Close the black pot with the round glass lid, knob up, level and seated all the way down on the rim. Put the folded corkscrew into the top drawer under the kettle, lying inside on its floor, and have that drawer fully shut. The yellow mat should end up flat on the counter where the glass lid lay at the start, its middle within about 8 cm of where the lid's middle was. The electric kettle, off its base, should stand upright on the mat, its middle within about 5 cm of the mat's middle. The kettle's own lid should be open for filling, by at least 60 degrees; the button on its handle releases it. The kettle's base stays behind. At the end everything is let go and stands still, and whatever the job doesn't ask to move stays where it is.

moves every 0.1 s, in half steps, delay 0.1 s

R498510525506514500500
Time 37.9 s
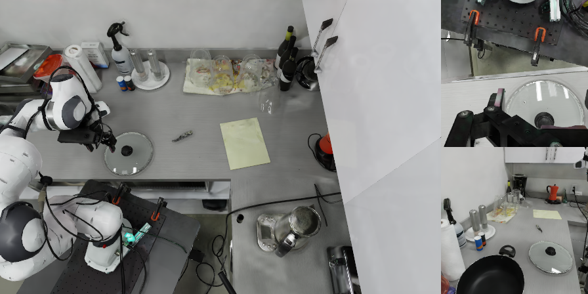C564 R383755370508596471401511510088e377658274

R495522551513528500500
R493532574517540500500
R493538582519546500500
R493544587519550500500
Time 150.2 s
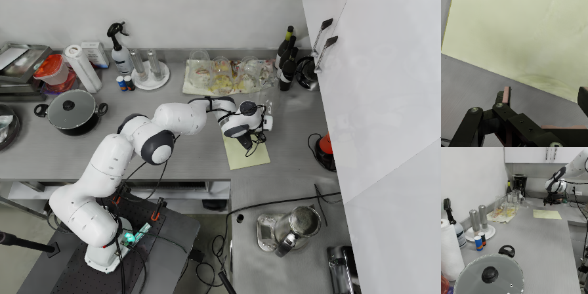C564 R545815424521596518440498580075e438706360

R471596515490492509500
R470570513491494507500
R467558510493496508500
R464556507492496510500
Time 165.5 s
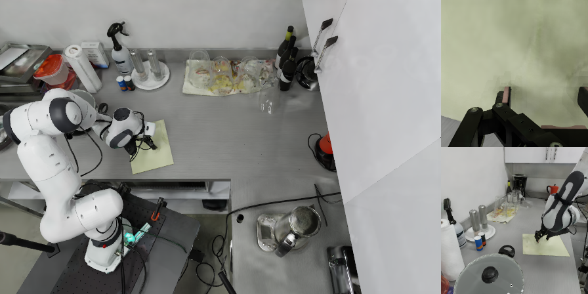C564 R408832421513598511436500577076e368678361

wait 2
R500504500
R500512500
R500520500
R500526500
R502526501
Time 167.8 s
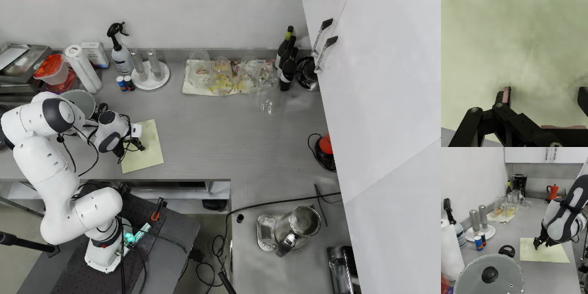C564 R392834421513598514434498575076e362679358

R471524479494506500500
R475524481494506500500
R477524481494506500500
R476526483494504500500
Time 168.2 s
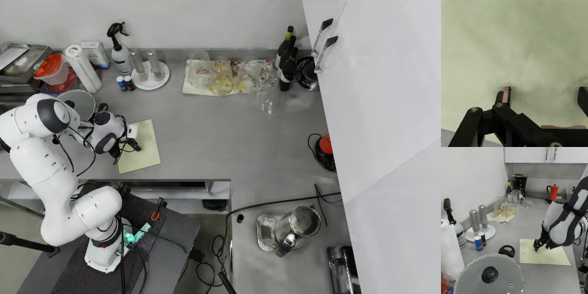C564 R388834420513598514434498575076e359678357

R474528485494504500500
R474530485494504500500
R480530485494504500500
R484530486494504500500
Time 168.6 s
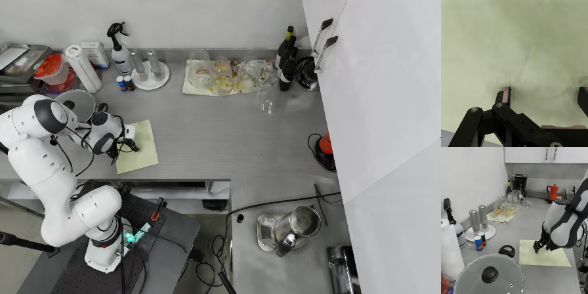C564 R385834419513598514434498575076e358678356

R490530486494504500500
R492530487494504500500
R492530487494506500500
R492532487494506500500
R492532487494504500500
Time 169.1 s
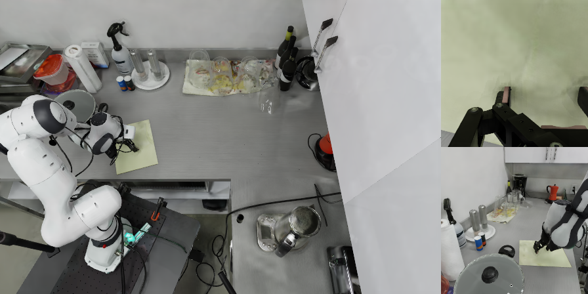C564 R384834419513598514435498576076e357678356

R500500500500500500500
hold
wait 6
R502470501
R504440499
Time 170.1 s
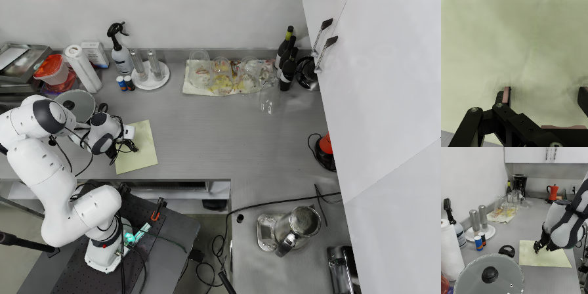C564 R384834419513598514435498576076e356678355

R532406492
R557378482
R601384459497498503500
R633398440496498505500
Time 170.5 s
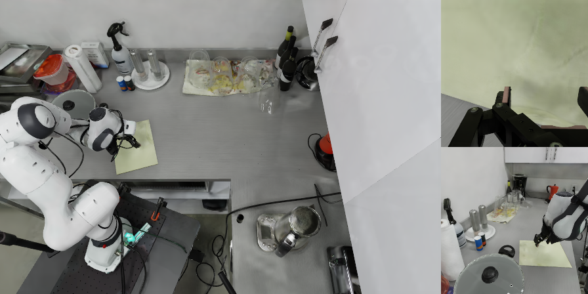C564 R389825420516597515434499575076e354674349

R655416427494498506500
R661426427494494506500
R659428432495490507500
R653430439498490506500
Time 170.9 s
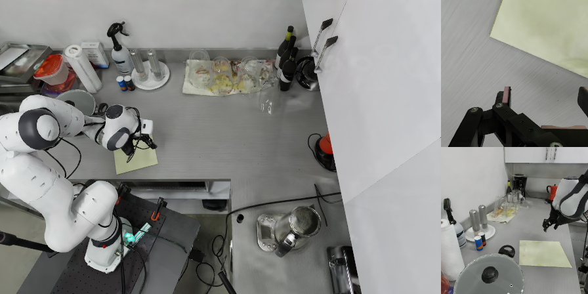C564 R417810411519597512436503576076e366664340

R651430444500488506500
R651432449501488504500
R654432454501488504495e571476455
R661432456501488503495
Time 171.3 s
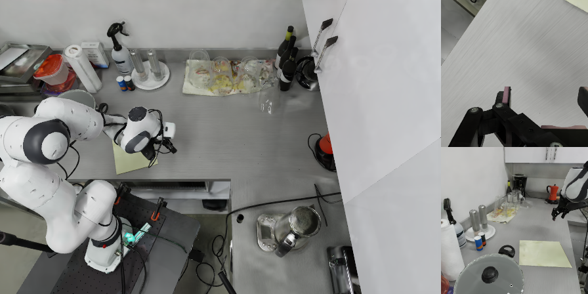C564 R443801400519598510434505575075e378658333

R667428463500488500495
R676424468501488498500
R684420469501488498500
R691418467501490496500
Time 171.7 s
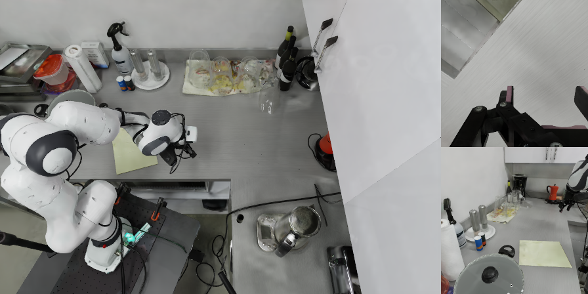C564 R466793390518598509432506573070e386656329

R698416467501490496500e584500483
R698414467503490497500e576508501
R700412466501488496500
R702410462499488496500
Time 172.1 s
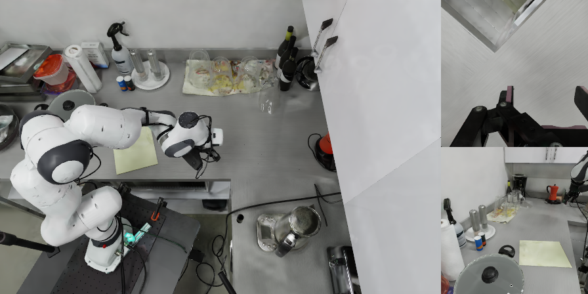C564 R492784382519598509431507572070e397657328

R699414457498490495500
R696422454494490494500
R688434440492490493500
R684442426491490495500
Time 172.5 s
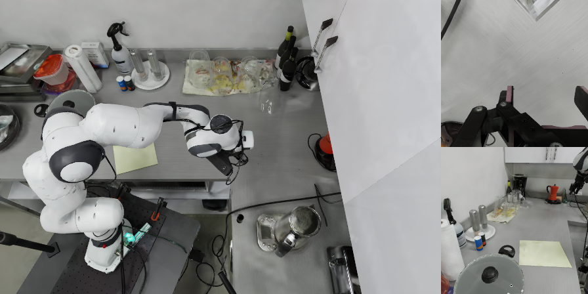C564 R520772373520597512429505570070e405660332

R671452403492490497500
R661458384494488500500
R642464365495488502500
R626468351499488504500
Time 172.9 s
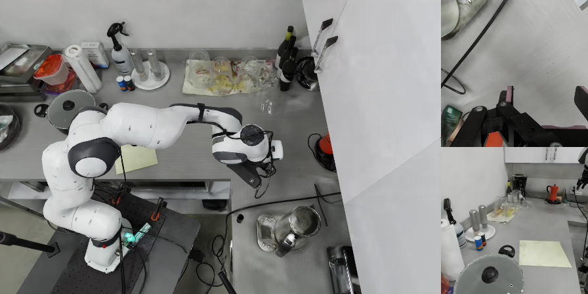C564 R542764357520597512427507568070e416665336

R606474340501488504500
R593480335502488505500
R581484333502488507500
R575488333502488507500
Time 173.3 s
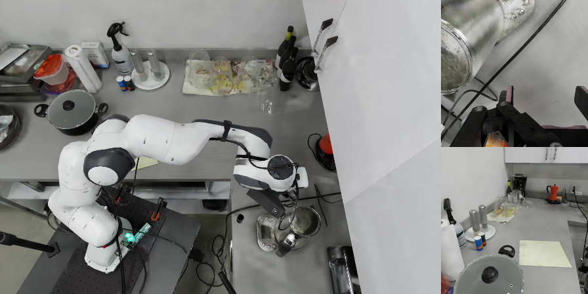C564 R555760331517598514425503566070e428670331

R563498336501490504500
R554506339499490504500
R538516354499492504500
R527520367497492501500
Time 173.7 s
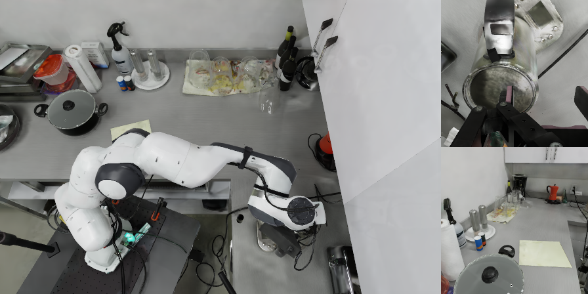C564 R561759304514598517424500564070e438674324

R521516416497494501500
R518512460498494499500
R519506494498494499500
R518504508498494499500
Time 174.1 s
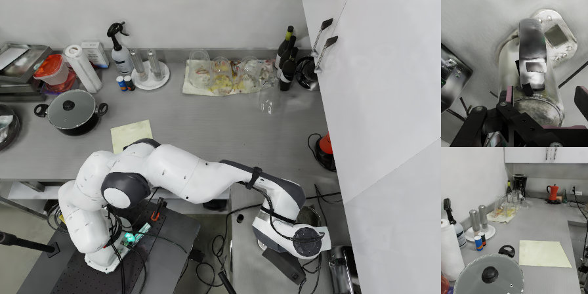C564 R562760289513598517423499564070e443677319

R516502508498494499500
R514502503
R511504498
R508504496
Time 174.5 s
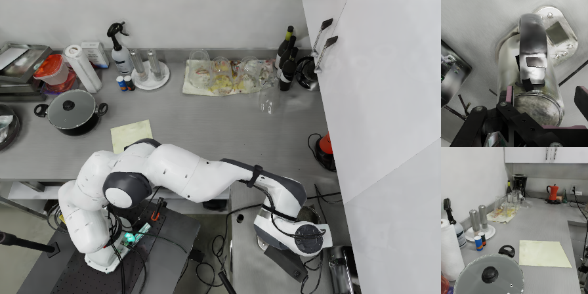C564 R564760291513598517422500563070e443677319

R506502496
R503500497
hold
hold
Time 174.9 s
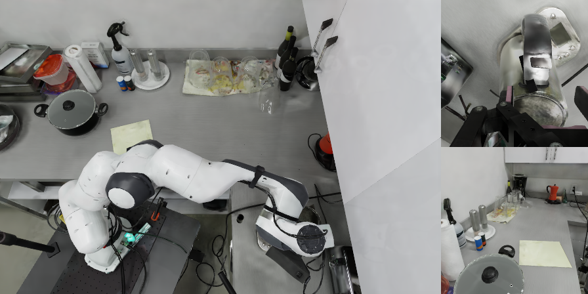C564 R565761290513598516422500562070e444679319

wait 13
R501524504497504501500
R503548510496506505500
R509570511494508504500
R516586510492510506500
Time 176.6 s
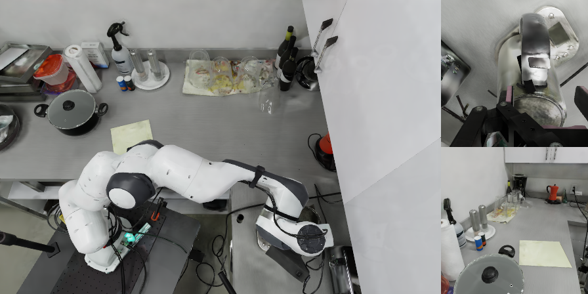C564 R564763291511598517421499562070e445679320

R521586505490510503500
R524580504489510502500
R525568500489508501500
R525556500492506499500
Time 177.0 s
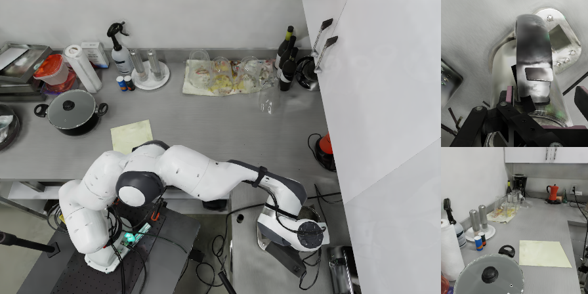C564 R564775294508599515423497563070e448684322

R527548501492506497500
R530544500492506497500
R530544500492506497500
R530546500492506497500
